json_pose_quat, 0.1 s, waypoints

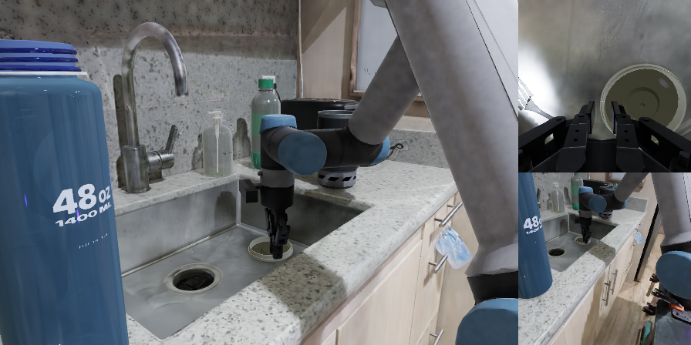R 570 -237 32, 0 1 -100, 77 -64 -1, 20. Camera 142 382 410, 59 -77 -26, -79 -61 0
{"arm": {"position": [0.570, -0.237, 0.032], "rotation": [0.004, -0.906, -0.423, 0.000], "gripper": 0.020}}

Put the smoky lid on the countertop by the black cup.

{"arm": {"position": [0.572, -0.235, 0.025], "rotation": [0.002, -0.906, -0.423, -0.002]}}
